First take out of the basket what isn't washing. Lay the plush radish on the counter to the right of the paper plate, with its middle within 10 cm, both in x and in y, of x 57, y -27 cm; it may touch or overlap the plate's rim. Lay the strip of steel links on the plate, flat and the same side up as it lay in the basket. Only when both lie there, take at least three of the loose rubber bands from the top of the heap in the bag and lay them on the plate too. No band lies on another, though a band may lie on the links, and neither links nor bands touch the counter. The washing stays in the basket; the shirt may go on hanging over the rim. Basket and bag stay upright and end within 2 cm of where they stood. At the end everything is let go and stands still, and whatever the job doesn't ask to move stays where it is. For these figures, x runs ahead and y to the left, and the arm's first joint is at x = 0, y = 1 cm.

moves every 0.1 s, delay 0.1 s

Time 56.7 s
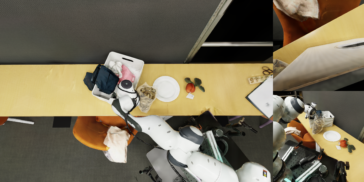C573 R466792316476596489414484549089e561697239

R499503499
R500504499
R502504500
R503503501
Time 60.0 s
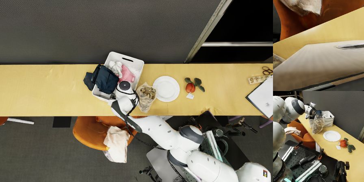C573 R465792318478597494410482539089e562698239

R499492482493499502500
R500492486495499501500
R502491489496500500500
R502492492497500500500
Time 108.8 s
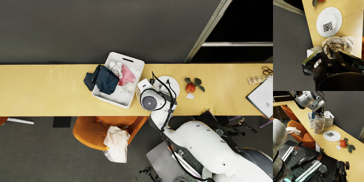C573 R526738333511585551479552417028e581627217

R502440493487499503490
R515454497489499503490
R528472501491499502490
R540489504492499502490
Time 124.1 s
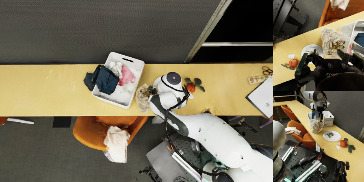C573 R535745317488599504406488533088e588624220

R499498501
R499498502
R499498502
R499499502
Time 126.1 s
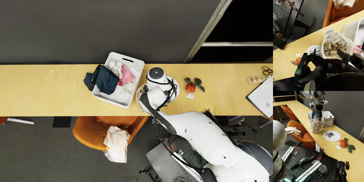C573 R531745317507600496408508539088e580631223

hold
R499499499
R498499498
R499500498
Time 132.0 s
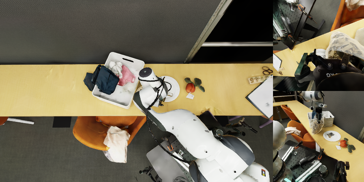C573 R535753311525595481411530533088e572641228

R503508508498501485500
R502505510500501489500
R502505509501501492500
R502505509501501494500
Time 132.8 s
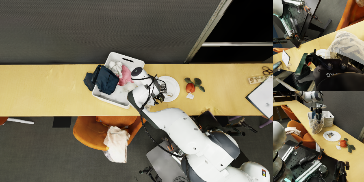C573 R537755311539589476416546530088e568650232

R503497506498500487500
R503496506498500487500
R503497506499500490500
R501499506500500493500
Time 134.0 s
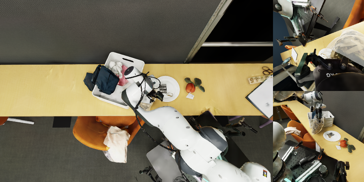C573 R538753312552581472424559527088e565661237

R501487501
R501486500
R501484499501500500500
R502482499
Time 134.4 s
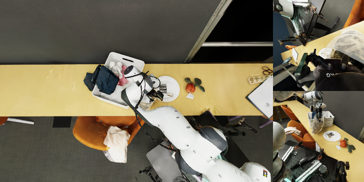C573 R538752312552581473424559528088e565661237

R502484498
R502486497
R503489497
R504491496
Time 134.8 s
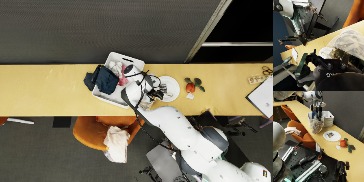C573 R538749313552581473424558528088e566660237

R504492496
R504492496
R503492496
R502494496
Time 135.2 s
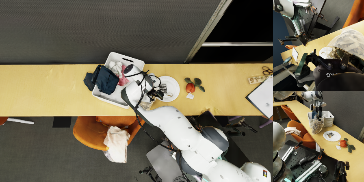C573 R538749313552581473424558528088e566660237

R502496497
R501498497
R501500498
hold
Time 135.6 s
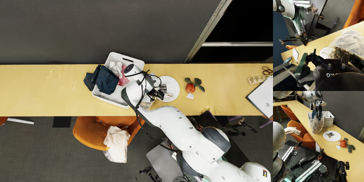C573 R538747312552581473424558528088e566658236

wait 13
R500503501
R501504501500500499500
R502506501
R503507501
R503507501
R502506502
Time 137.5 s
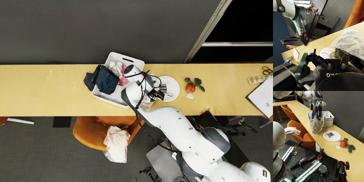C573 R539747311553580473424559528088e566658236

R501500502
R501494502
R501489502
R500484502
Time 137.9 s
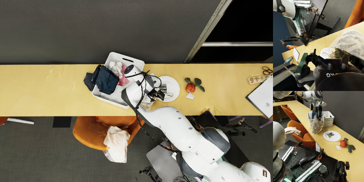C573 R539748312553580473425559528088e566658236

R499480501
R499477499
R500475498
R500475497
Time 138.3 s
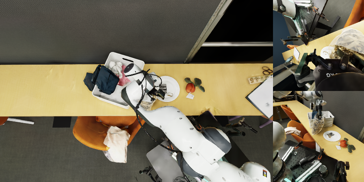C573 R539744313553581474425559529088e566657236

R500481497
R499486497
R499491497
R499494497
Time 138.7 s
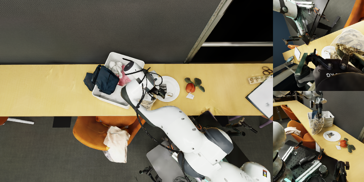C573 R540740313553581474425559530088e567656236

R499494497
R499495497
R499495498
R499497499
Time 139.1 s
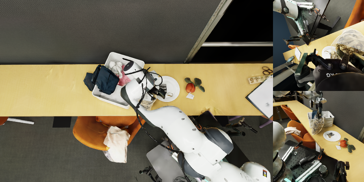C573 R540739312553580473425560529088e567656236

hold
hold
hold
hold
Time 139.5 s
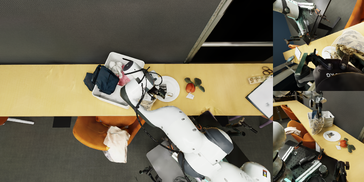C573 R539738312554580473425560528088e567656236

hold
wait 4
R494501505500496499460
R488501510500492499460
R486502513500490499460
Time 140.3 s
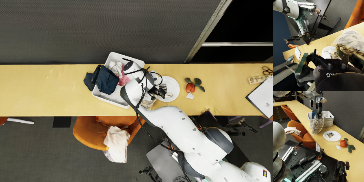C573 R539738312554580474424560527081e567657236

R486505514500489499460
R489507513500490499460
R491507511500491499460
R495505508500494499460
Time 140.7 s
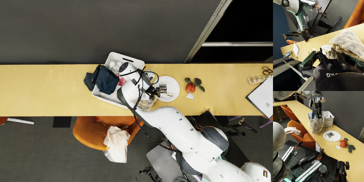C573 R535739315556580479422559519039e566660237

R498504506500497498466
R500506504500498498477
R501506503500499498488
R500500503501499500500
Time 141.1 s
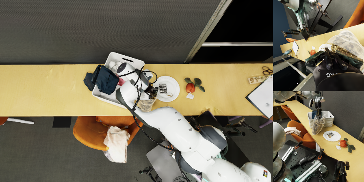C573 R534738316557580481421560516001e566662238

R499493501501499502500
R499477501502500505500
R500463501502500507500
R501451500503500510500
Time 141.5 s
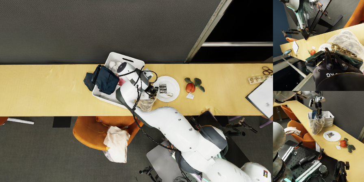C573 R534737317556581481421559516000e566661238

R503444498503500512500
R504459495502500509500
R504477493501500506500
R503494492
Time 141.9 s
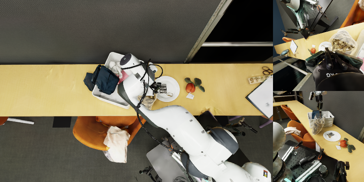C573 R534722319548586483416551518000e569652236

R502505494
R501507495
R501505496
R502502496
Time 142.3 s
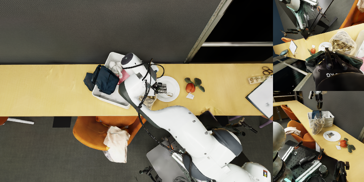C573 R533721318547587483415550518000e570649234

R503500496
R503499497
R503500499
hold
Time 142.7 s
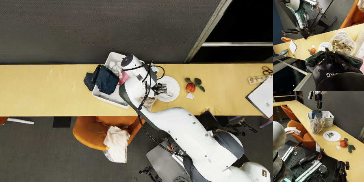C573 R534721317547587484415549518000e570648233

hold
R498501500
R498501500
R497501500
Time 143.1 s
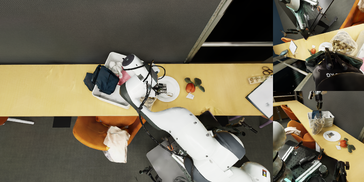C573 R535721317547587484415549518000e570647232

R497501501
R498501501
R498501501
R498501501
R498501501
R498501501
R498501501
R498501501
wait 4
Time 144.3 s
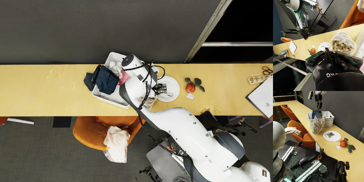C573 R534722317547587484415549518000e570647232

hold
hold
R502499500
R502499500
hold
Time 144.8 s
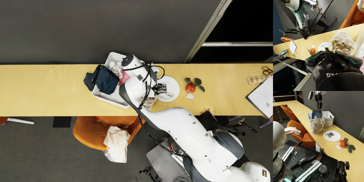C573 R534722317547587484415549518000e570648233

hold
hold
hold
hold
R500499498499500500540
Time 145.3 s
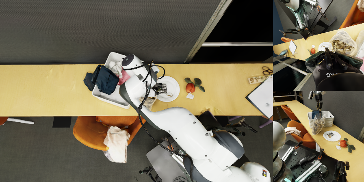C573 R534722317547587484415549518000e570648233

R500499498499500500540
R500499499500500500540
R500499500500500500540
R500500500500500500540
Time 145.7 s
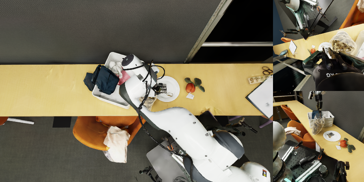C573 R534722317547587484415549518028e570648233

R500500500500500500540
R500500500500500500540
R500500500500500500536
R501500500500500500526
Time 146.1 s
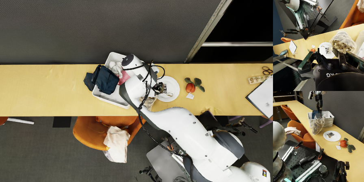C573 R534722317547587484415549518067e570648233

R501500500500500500517
R500500500500500500507
hold
hold
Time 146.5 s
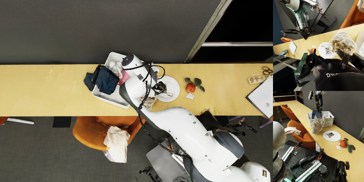C573 R534722317547587484415549518088e570647233

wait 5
R501507504503495506500
R501514509505491511500
R502521510507487516500
R506524506506486518500
R507529498504489517500
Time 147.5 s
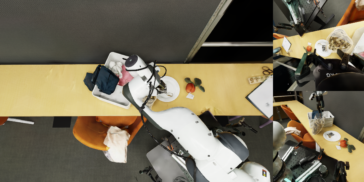C573 R532725322540591490410541514088e572645231

R508531492502492515500
R506531489501495513500
R504523488501497510500
R502519490500497508500
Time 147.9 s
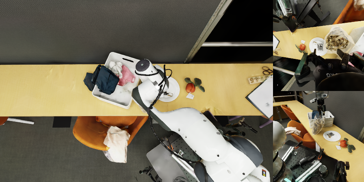C573 R534734324527596497404527507088e576637228

R501516492500498508500
R501514494500498507500
R502513495501498507500
R502512496501498506500
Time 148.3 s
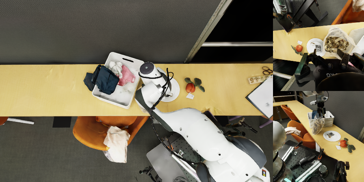C573 R533739323522598498403522506088e577635227

R502511496501498506500
R502510496500499506500
R502509497500499506500
R502507497500499505500
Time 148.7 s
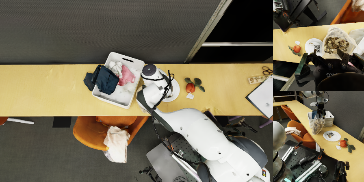C573 R533743323518598498402518505088e578635227

R503504497500499504500
R502501497501499503500
R502500497501499503500
R502500497
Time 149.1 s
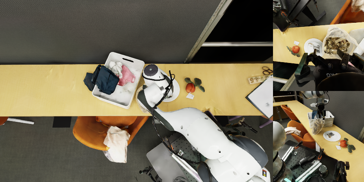C573 R534744323516599498401516505088e578634227

R502500496
R502500496
R501500497
R501499498
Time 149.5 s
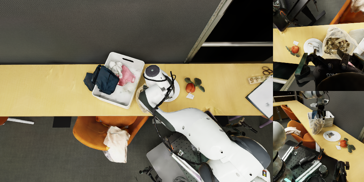C573 R534744323514599499401514504088e579633227

hold
hold
hold
hold
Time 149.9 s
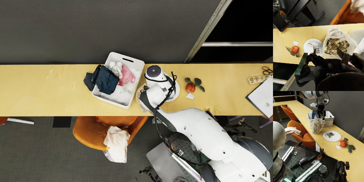C573 R534744322514599499401514504088e580632226

hold
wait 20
R502508503500500496500
R505515508501499493500
R507522511502498490500
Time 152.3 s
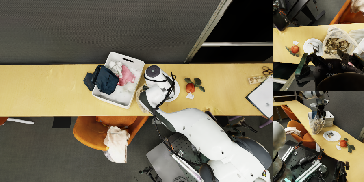C573 R534745323514599500401514504088e579633227

R509525512503498489500
R509524511503499490500
R508521509502499493500
R506513507502500495500
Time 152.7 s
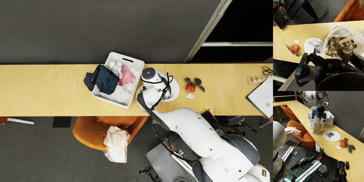C573 R535752325521598501402521502088e575638228

R507509507502500494500
R507506506502500492500
R508505505502500487500
R508504503501501484500
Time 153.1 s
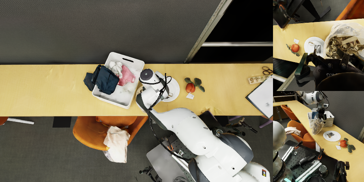C573 R536756326525597501403525502088e572642229

R506502503501501486500
R505501504501501490500
R505499504501500493500
R507498504501501495500
